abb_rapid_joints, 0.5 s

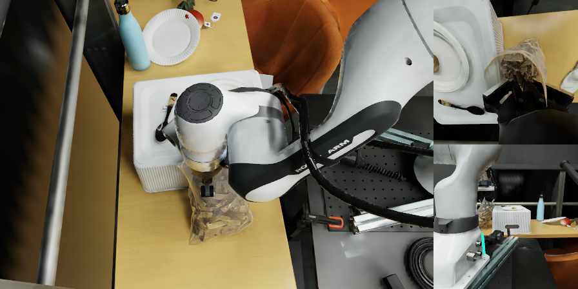R joints 17 27 -9 -112 2 139 1, 611 84 152, 0 -4 -100, -10 99 -4, 14. Camera 568 359 879, 3 -45 -89, -100 -6 -1
MoveAbsJ [17.1,27.0,-9.2,-112.1,2.3,139.3,1.3], vmax, fine, tool0;
g_MoveTo 14.2;

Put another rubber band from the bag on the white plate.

MoveAbsJ [17.4,25.4,-9.5,-112.1,2.0,137.6,1.5], vmax, fine, tool0;
g_MoveTo 0.0;
